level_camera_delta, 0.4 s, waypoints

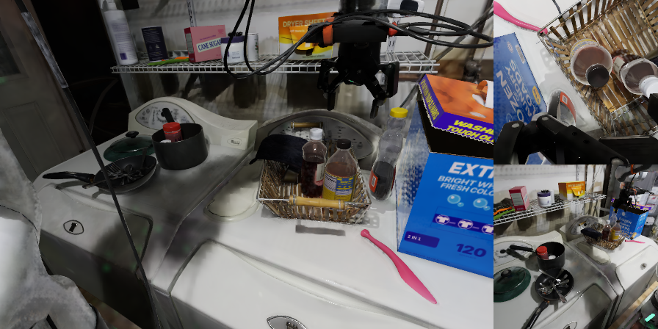R 205 196 511, 0 100 -2, -73 1 68, 84. Camera 452, -4 51 86, 100 7 0

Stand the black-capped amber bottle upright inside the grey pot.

R494500499502500501501
